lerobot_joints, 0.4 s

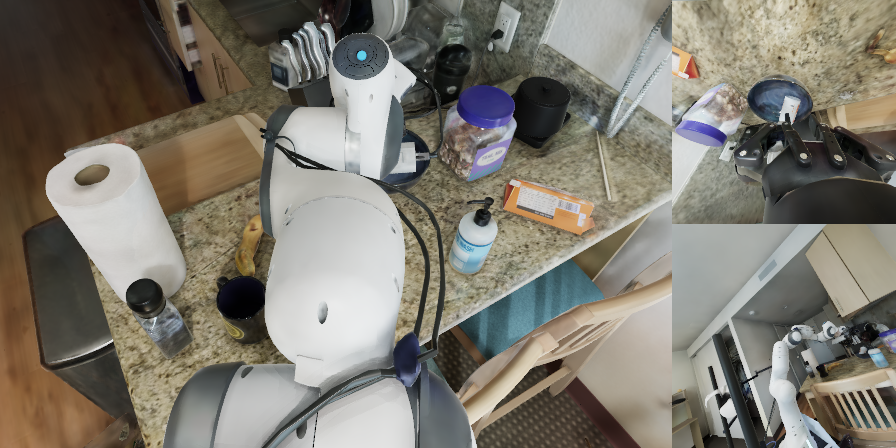R joints -3 24 -1 -87 -2 141 -6, 799 -63 162, 48 -8 -88, -2 100 -10, 38. Camera 127 -25 788, 61 2 -79, 3 -100 0
{"j1.pos": -2.9, "j2.pos": 24.2, "j3.pos": -1.5, "j4.pos": -87.1, "j5.pos": -2.2, "j6.pos": 141.0, "j7.pos": -6.1, "grip.pos": 43}

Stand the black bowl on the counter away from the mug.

{"j1.pos": -8.6, "j2.pos": 25.3, "j3.pos": 3.6, "j4.pos": -86.5, "j5.pos": -0.4, "j6.pos": 138.7, "j7.pos": -30.7, "grip.pos": 44}
